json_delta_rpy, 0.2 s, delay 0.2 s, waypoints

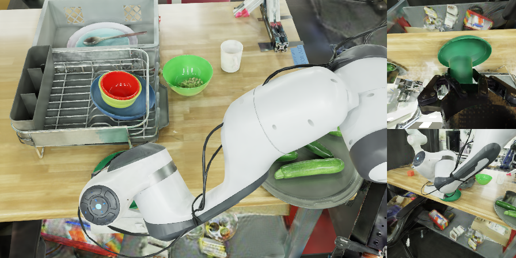R 720 256 82, 36 -57 -74, 85 52 1, 66. Camera 285 673 941, 33 -56 -76, -86 -51 0

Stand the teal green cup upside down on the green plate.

{"arm": {"position": {"x": 14.8, "y": -5.5, "z": -26.0}, "rotation": {"roll": -5.7, "pitch": -3.3, "yaw": -0.2}, "grip": 0.29}}
